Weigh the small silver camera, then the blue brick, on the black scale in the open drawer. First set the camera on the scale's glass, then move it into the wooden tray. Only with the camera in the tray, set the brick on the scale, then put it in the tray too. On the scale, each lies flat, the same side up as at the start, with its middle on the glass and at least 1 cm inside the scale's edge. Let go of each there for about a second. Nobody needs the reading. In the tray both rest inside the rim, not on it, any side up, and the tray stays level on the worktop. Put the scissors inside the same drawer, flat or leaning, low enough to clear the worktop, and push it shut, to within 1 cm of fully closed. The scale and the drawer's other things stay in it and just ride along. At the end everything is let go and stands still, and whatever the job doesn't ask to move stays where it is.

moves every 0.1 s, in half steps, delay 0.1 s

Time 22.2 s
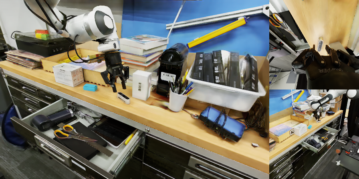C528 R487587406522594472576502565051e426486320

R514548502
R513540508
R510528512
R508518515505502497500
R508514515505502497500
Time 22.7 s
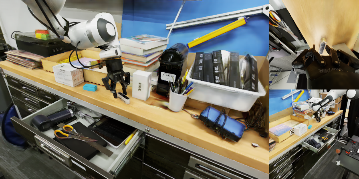C528 R488592404521594472576503565051e427487320

R510512516505502497500
R510512516505502497500
R510512516505502497500
R508512513505502497460
R507510509502502498460
R507506505500500498460
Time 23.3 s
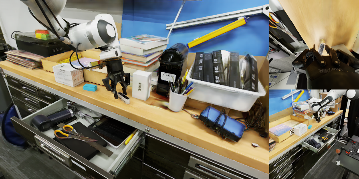C528 R489593405521594474576501565038e427487321

R505500505500500498462
R503498505500500498471
R501496504500500498480
R500498502500500500483
R498500500498500500483
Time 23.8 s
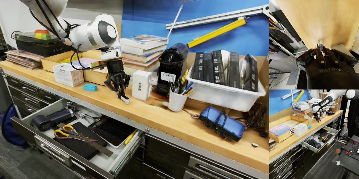C528 R489593406522594474576500565019e427487321

R493480505498498500482
R488458510498498500480
R479418519498482500479
R472382522498468502479
R465352514496452501490
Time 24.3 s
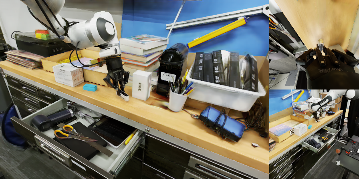C528 R488587410524594477573498569021e425485320

R461334504496446501490
R458330487494442501490
R454334470494440501490
R451348439492440501490
R449360415492440501490
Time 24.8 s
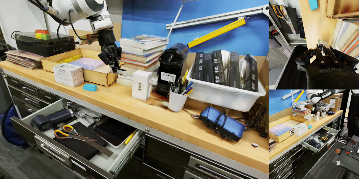C528 R482558415531594487546497588021e419475311

R454398389492444501490
R460430374494450501490
R467458371496454501490
R473494372498454502490
R474518374498454502490
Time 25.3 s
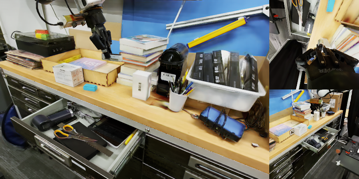C528 R477544399534594493520500598021e412462293

R476534376500456502490
R479548383500456500490
R484556390502456500490
R487560396502456500490
R489540421500466500490
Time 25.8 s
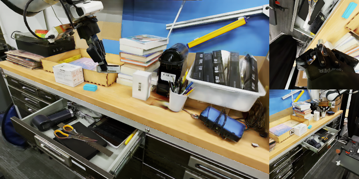C528 R476552385534594500498500600021e407457279

R493544430500468500490
R496550439500464498490
R502562438502460498490
R503546446500468498490
R504552450500468498490
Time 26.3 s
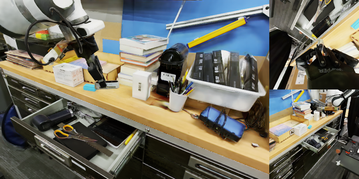C528 R476564375532595507480500598021e405456273

R505554456501464496490
R509568457501460496490
R508552463501468496490
R511560469501468496490
R512566478501466496490
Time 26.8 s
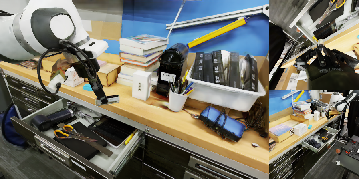C528 R477578368530594513462499592021e407456274

R515580480501460496490
R513562482498468498490
R516566487498468498490
R517570495498466498490
R519580497501460496490
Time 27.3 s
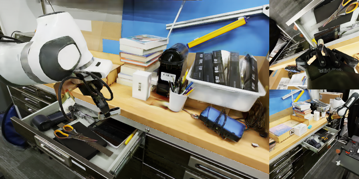C528 R479591366527594519445499584021e413458281

R515562496500470498490
R516568499500468498490
R519570505500466498490
R520580511500462498490
R518560513500472498490
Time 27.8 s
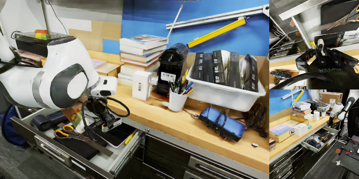C528 R481604366524594523432500573021e420463289

R521562522502472498490
R520556526502472498490
R520554528502472498490
R520550526502474498490
R517534521502478498490
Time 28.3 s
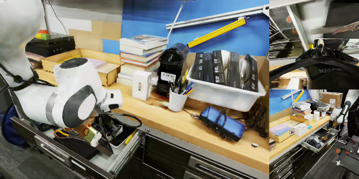C528 R483617368520595526421500561021e431470296

R515526521502484498490
R513518518502488498490
R511514518503490496490
R509512518503492496490
R508512515503492496490
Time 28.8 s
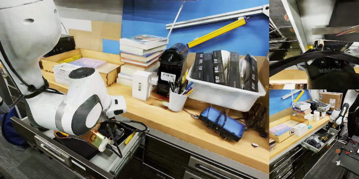C528 R484622370519595527419500558021e436474300

R508508512503494496490
R509508510502494498490
R511508510502494498490
R509504508500494498490
R507504505500494498490
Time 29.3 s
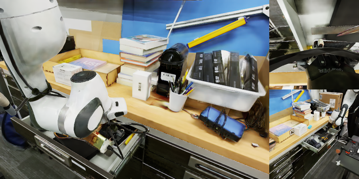C528 R485625371519594528418499558021e437476302

R506504503500494498490
R506504503500494498490
R506504503500494498490
R506504503500494498490
R506504503
R504504503
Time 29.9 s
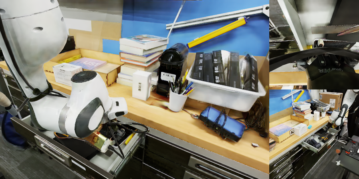C528 R485625371519594528418500557021e437477302

R502502500500498500517
R500498500500500500517
R500498500500500500517
R500496500500500500510
R500494500
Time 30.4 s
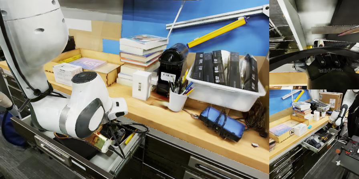C528 R485626372518594528418500557038e437477302

R500492500
R500492500
R500492500
R500492500
R500492500
R500492500
R500494498
R498494498
R498494498
R498496498
R496498497
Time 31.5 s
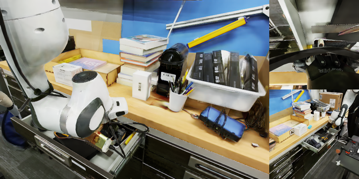C528 R486625372519594528418500557039e437477302

R497500495
R495500495
R495500495
R497500495
R496500497
hold
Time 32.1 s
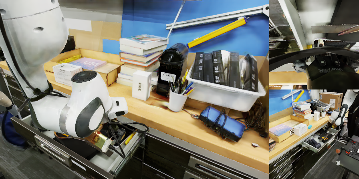C528 R485625372519594528418500557039e437477302

hold
hold
hold
R500500500500500500462
R500502498500500500462
R500502498500500500465
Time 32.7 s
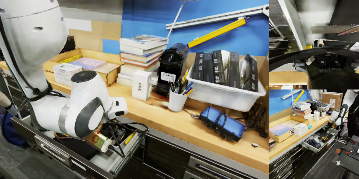C528 R485625372519594528418500557027e437476302

R500500500500500500474
R502500500500500500479
R502500500500500500479
R502500500500500500479
hold
R492482488
R482464477
R465426456
R451394439500498500490
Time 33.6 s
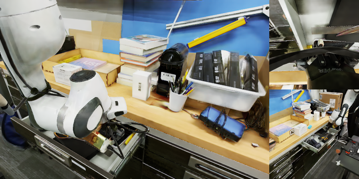C528 R483622370518594529418499557021e435473298

R442370446498496500490
R455392454496496497490
R454384460495496495490
R445382491496496497490
R432370519496494497490e316448463
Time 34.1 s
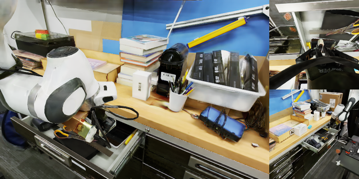C528 R476605365517594530417498555021e424463284

R426360553496492497490e311458477
R422352578497492495490e320470482
R443384565497492493490
R458398580499496494490
R466410596502498498490
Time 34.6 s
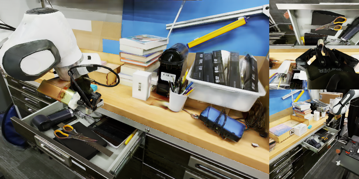C528 R462584374518594528413502550021e400457280

R470420611
R474424617504500503490
R479432614
R489446593505504505490
R488452597507504507490
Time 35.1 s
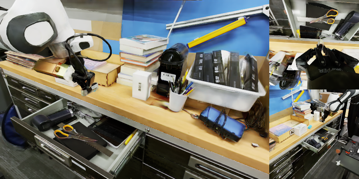C528 R456574388518594527412504547021e397457281

R487454603507502507490
R483452615507502507490
R487458601507504509490
R487458605509504510490
R488460611509504510490
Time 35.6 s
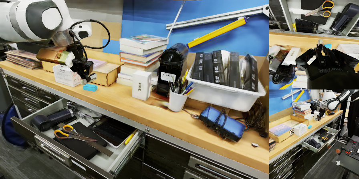C528 R453569401519594527411505545021e406458283

R482460621507502509490
R484468607507504509490
R486474607507504509490
R490478610507504509490
R489480618505504509490
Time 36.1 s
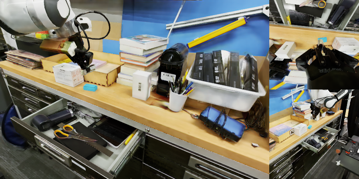C528 R449564415518594529410504543021e419462287

R491484604505504507490
R493490606503504507490
R494496610503504507490
R493498618503504507490
R495502605503506507490
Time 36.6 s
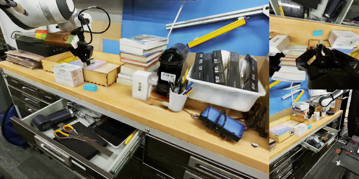C528 R445560432516594530409503540021e428469297

R495510607503506507490
R496516609501506504490
R495520619501506504490
R495520603501506504490
R495532603501506504490
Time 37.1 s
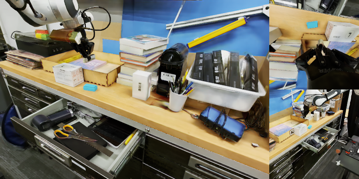C528 R442560447514594530408501539021e431478309

R499542605502506502490
R498548611
R498546595500506502490
R497560591500504502490
R500574587
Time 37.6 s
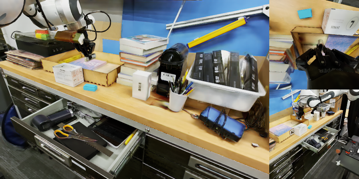C528 R439564461513594531408500538021e431490321

R501586589500502500490
R502578575
R502588561498500500490
R504590547
R506588536498500498490
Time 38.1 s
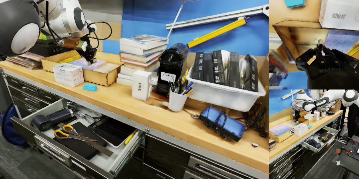C528 R438575471511594531407499538021e429502330

R507584532
R504568527
R504558525
R502552523
R503548521
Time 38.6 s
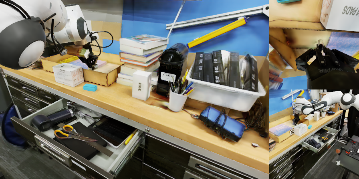C528 R439584472511595529407499538021e428509333

R503548521
R503548521
R501544520
R501544520
R501544520
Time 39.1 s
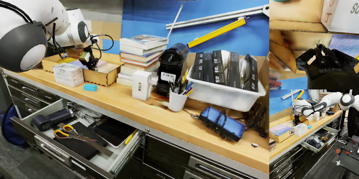C528 R439588472511595529407499538021e428511334

R501540518505500497490
R501534518505500497490
R501530518
R501528516
R501528516
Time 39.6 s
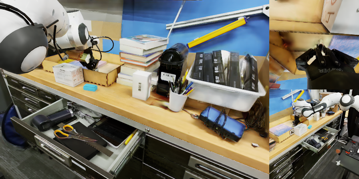C528 R439589473511595530407499537021e428512334

R501528516
R500526514
R498518512
R499508508
R500508502
